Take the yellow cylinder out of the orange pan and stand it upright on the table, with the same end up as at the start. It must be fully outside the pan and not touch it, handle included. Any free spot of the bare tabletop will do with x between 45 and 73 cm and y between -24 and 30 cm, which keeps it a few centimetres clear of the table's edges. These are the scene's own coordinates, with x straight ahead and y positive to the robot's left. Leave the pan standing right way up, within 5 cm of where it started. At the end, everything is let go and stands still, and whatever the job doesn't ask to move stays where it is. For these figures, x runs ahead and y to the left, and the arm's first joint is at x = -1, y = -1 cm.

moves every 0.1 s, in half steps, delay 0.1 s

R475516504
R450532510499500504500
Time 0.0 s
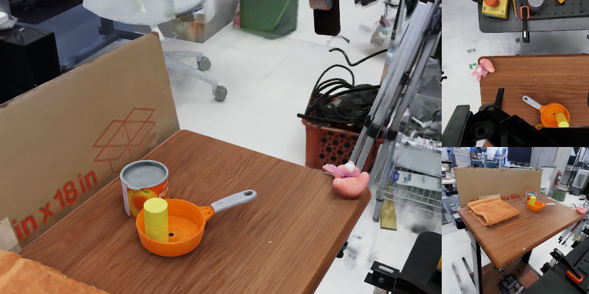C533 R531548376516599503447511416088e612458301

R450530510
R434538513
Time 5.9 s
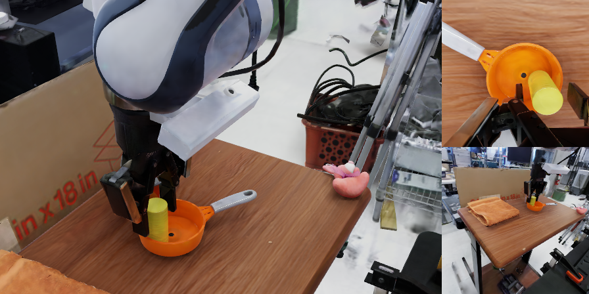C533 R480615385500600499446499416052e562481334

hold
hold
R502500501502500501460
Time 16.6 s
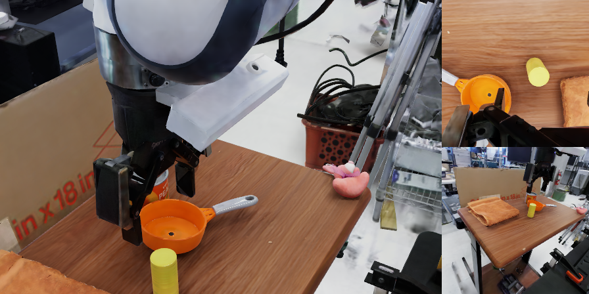C533 R485599364500600500446500416088e574468321

hold
hold
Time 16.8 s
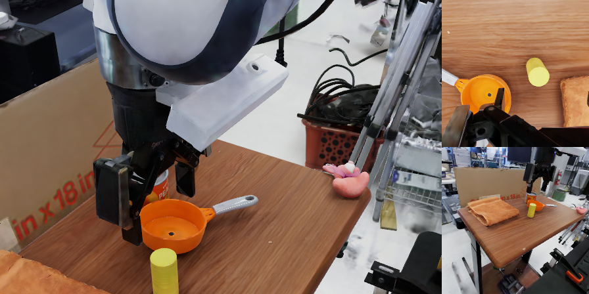C533 R485599364500600500446500416088e574468321

done
